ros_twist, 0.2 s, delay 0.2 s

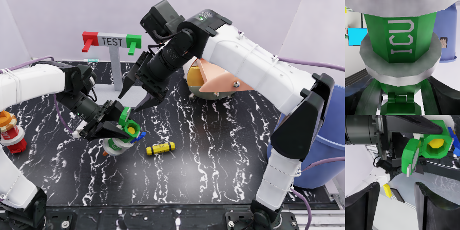R 202 55 285, 17 56 -81, -23 -78 -58, 41. L 196 75 173, -24 -76 -60, 96 -29 -2, 46. Camera -254 -10 708, 69 -6 -72, -2 -100 6

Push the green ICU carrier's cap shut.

right_twist: {linear: {x: 0.000, y: 0.000, z: 0.000}, angular: {x: 0.01, y: -0.01, z: 0.00}}
right_gripper: {position: 0.042}
left_twist: {linear: {x: 0.000, y: 0.000, z: 0.000}, angular: {x: 0.00, y: 0.00, z: 0.00}}
left_gripper: {position: 0.035}
